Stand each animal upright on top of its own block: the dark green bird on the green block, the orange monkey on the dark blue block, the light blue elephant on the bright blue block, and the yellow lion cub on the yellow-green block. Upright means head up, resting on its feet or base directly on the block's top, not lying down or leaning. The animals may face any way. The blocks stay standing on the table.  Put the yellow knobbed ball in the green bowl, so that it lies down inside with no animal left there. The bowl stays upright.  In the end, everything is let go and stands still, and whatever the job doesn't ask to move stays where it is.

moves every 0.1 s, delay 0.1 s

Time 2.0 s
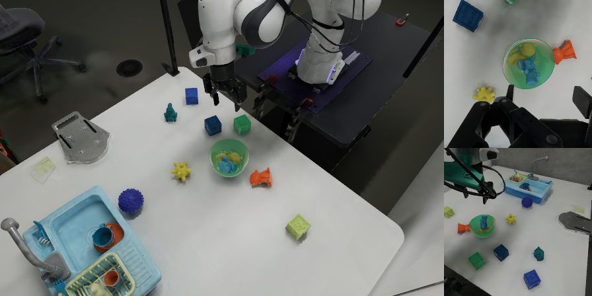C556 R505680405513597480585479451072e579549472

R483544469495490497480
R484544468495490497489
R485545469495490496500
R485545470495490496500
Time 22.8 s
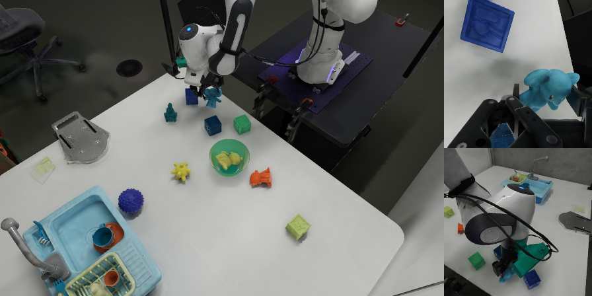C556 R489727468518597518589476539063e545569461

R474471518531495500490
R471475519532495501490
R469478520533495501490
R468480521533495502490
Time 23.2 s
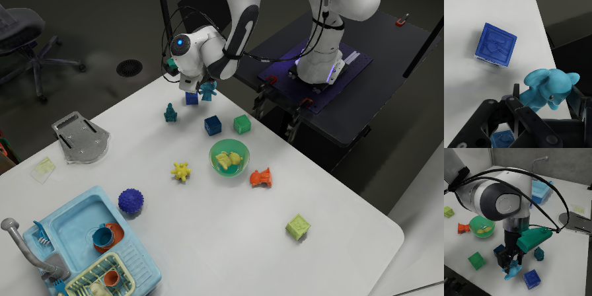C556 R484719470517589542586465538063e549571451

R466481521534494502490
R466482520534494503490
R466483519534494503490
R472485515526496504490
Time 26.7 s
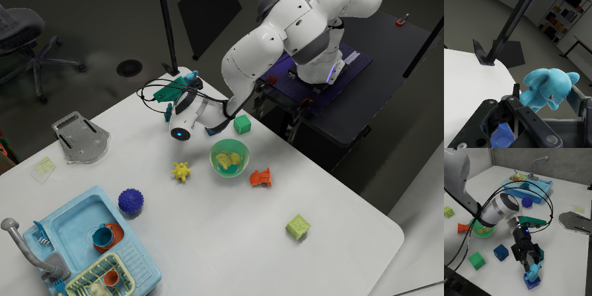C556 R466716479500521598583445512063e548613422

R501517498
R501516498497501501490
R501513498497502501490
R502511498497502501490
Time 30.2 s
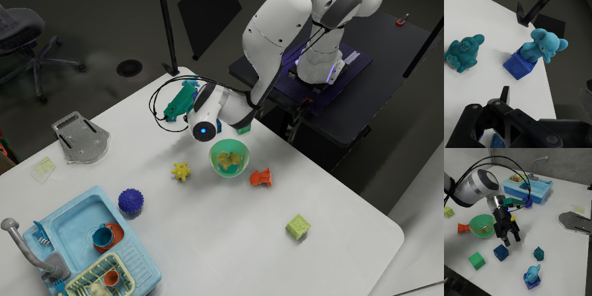C556 R477714447485554583564441549088e559588425

R527488464491487490500
R527489464491487490500
R526491465491487490500
R527493465491487491500
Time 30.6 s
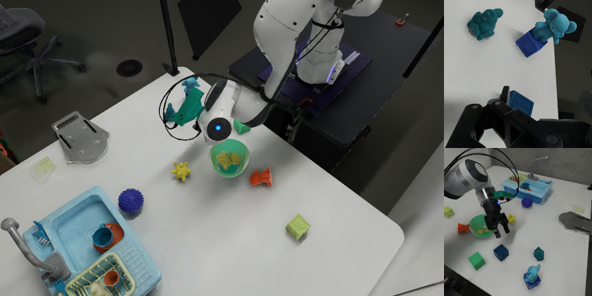C556 R485712434482564575554443562088e563580429

R527494465491487491500
R528496465490487491500
R528497465490487490500
R529498466490487490500
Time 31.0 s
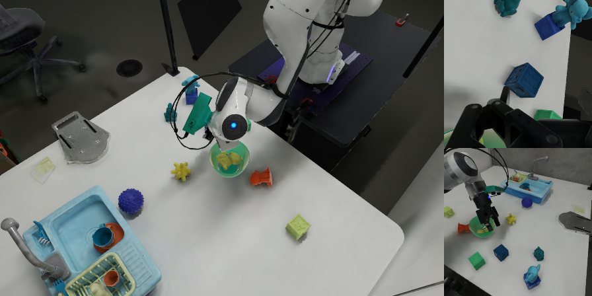C556 R493712421479573565543447573088e566574432

R529501466489487489469
R530503466489487488469
R528504469489488489471
R527507470488487488480
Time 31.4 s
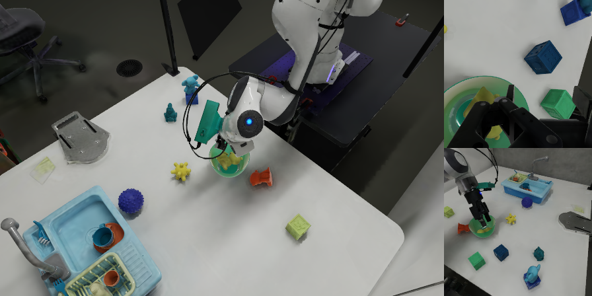C556 R501713409478581554529453583072e568571434

R525508472488487488489
R521508479490489489500
R518509484490489490500
R515510487491489490500
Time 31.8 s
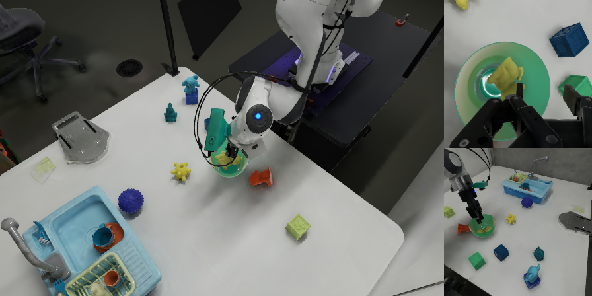C556 R508715399481589541516461591056e568569436

R513511490491489491500
R511509494493490492500
R509509498494491493500
R507509500494492493500
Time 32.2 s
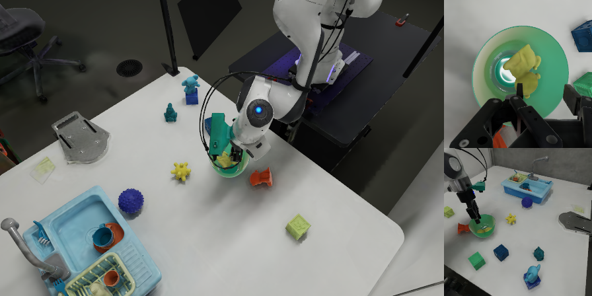C556 R511719394484594531506469595056e566569437

R506509501494492493500
R505509502495492493500
R505510503495492494500
R505510502495492494500
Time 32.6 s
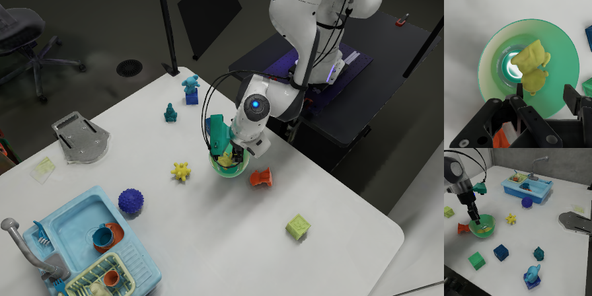C556 R512721393487596524499475597056e564569439

R505508503497494495500
R504506504499495496500
R504504503500496498500
R504504503500497498500
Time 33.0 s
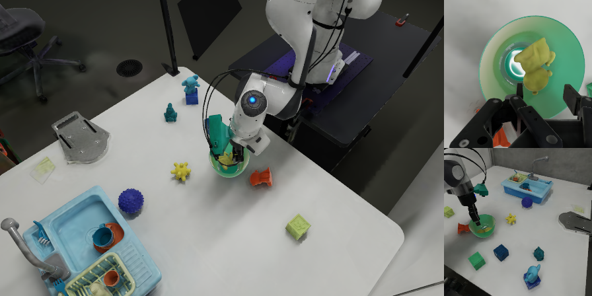C556 R512722393489597521495479598056e562569440

R504504503500497498500
R503504504500497498500
R502503503500497498500
R501502502
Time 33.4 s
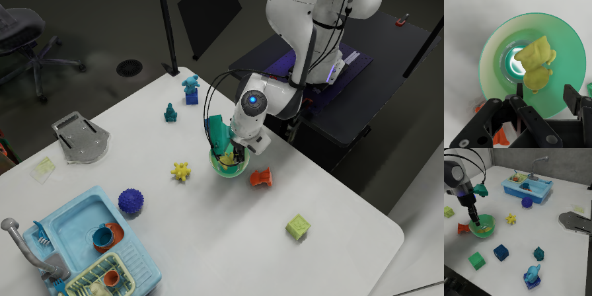C556 R513723393490597520494479598056e562569440

hold
hold
hold
hold
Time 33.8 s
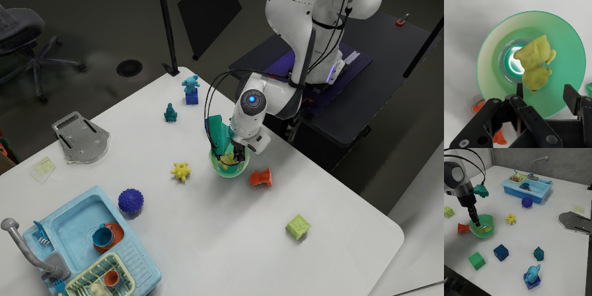C556 R513723394491598520492479597056e562569440

hold
R499511502499501501500
R498521505498501502500
R497530507
R495536509
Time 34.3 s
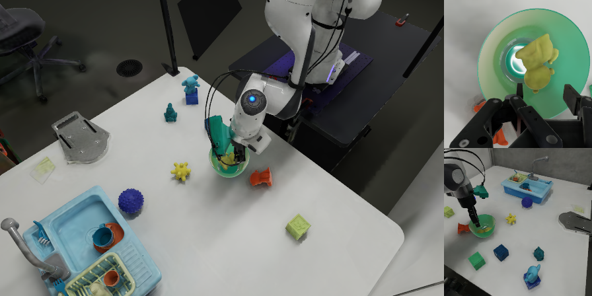C556 R514725394491598518492481598056e561570440

R493533507
R491528505501500503500
R490521502502500503500
R488517500502500503500
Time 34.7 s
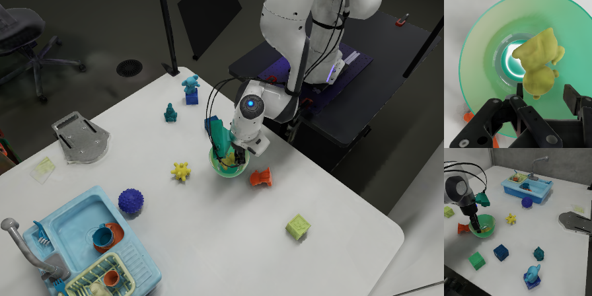C556 R515734396492598517492482598056e558575436

R488513499502500504500
R488511499501500504500
R488508499501500504500
R489506499501500504500
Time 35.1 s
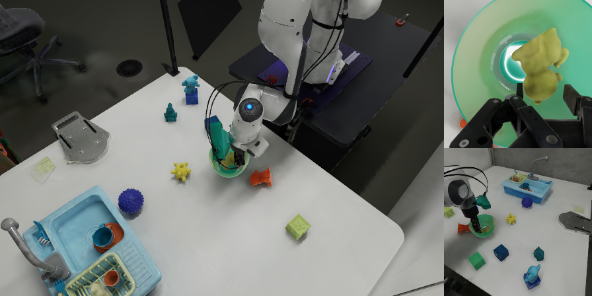C556 R514737397492598517491482598056e557577435

R489504498502501504500
R490504498502501504500
R490504498502500503500
R491504499502500503500
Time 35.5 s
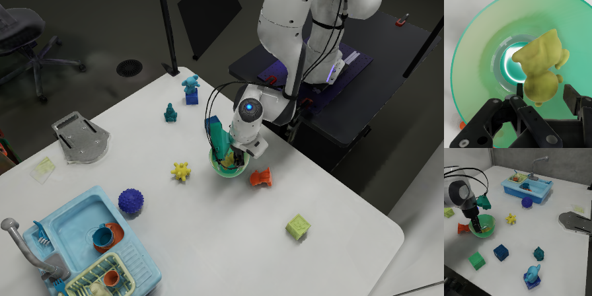C556 R514738397492598517492482598056e557577435

R492503499502500503500
R495502500
R497501500501500501460
R500500500501500500460
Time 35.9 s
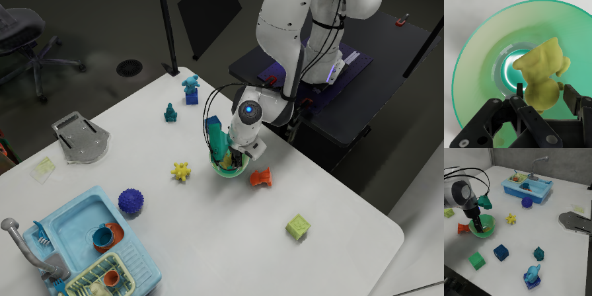C556 R512739396489598518492481598055e556579434

R501499501501500500460
R501498502501500500460
R501498501501500500464
R501498501500500500464
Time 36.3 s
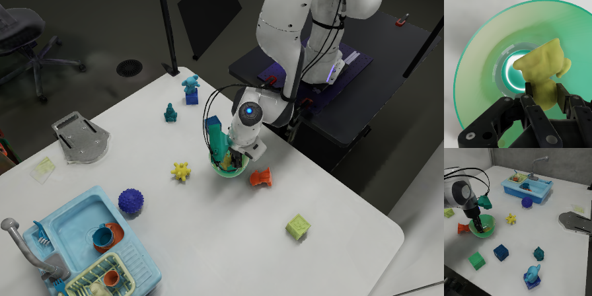C556 R512739396489598519492481598036e557579433

R500498501500500500464
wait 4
R501490501
R501481501
R501460501
R503442502
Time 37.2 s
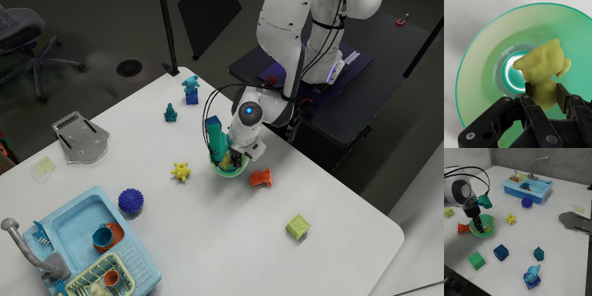C556 R511737396488597519493480598036e557577435

R506430503500501497490
R510426504499502493490
R516437501499506486490
R520451497499510480490
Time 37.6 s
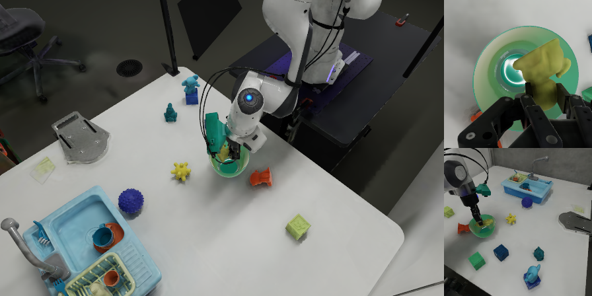C556 R509719395489597521495478598036e561568442

R526466486498512476490
R528475474498513474490
R530482463498513474490
R532486456497512474490
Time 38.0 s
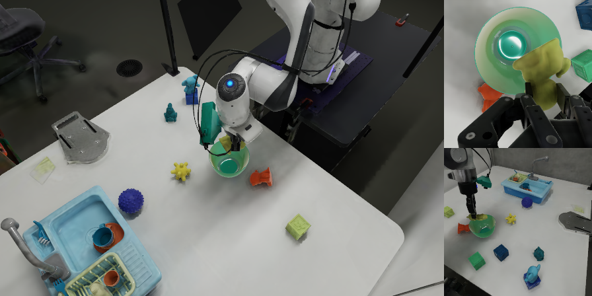C556 R516707394512597523505477597036e561564448

R525493460497509479490
R525498458497509480490
R527500456497509480490
R527500455497510480490
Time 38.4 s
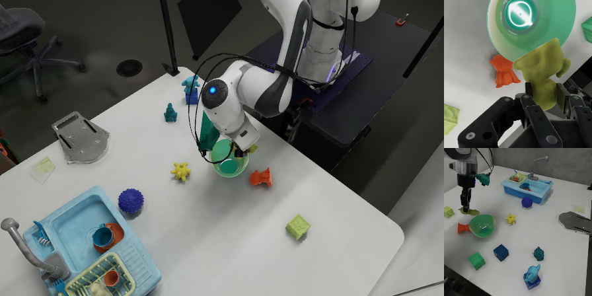C556 R524702385531593522511474596036e558567447

R528500452497511480490
R528500450497512480490
R528500449497512480490
R529501448497512480490
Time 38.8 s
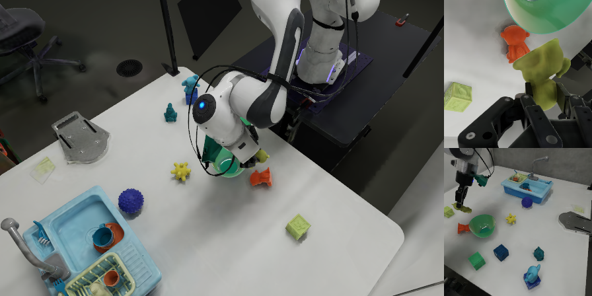C556 R532701375547586519515471595035e554572443

R530501447497512480490
R529501447497513480490
R529502446497513480490
R529503446497513479490
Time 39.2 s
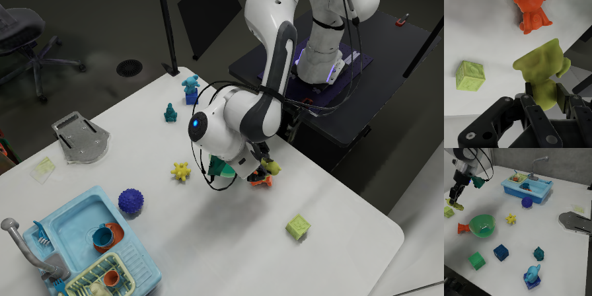C556 R541701363561578514520468592035e550580438

R527503448497513480490
R527505447497514479490
R527506447497515478490
R523505451497513479490
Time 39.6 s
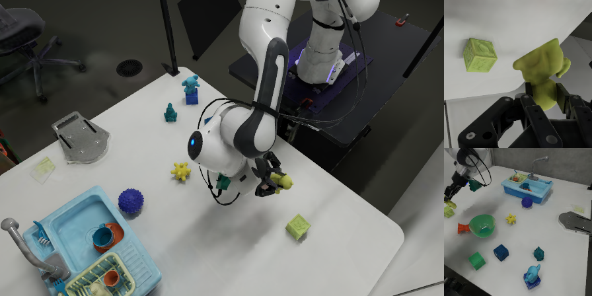C556 R550703352574567508524463590035e547589434

R522507452497514478490
R521507453497515477490
R516506458496514480490
R512507462496514480490
